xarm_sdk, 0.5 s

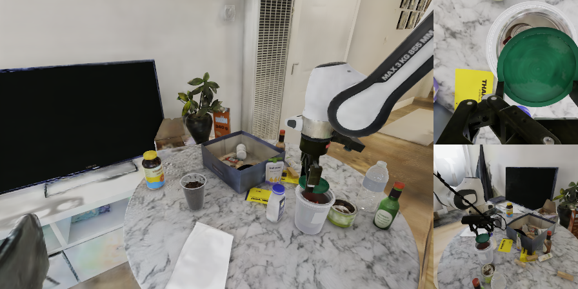R 456 43 177, -1 0 -100, -57 82 0, 75. Camera 264 596 583, 65 -61 -46, -69 -72 -2
arm.set_servo_cartesian([456.2, 42.9, 177.0, 179.8, -0.3, -145.0])
arm.set_gripper_position(725)

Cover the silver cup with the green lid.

arm.set_servo_cartesian([444.8, 37.1, 163.9, 181.5, 0.8, -145.0])
arm.set_gripper_position(333)
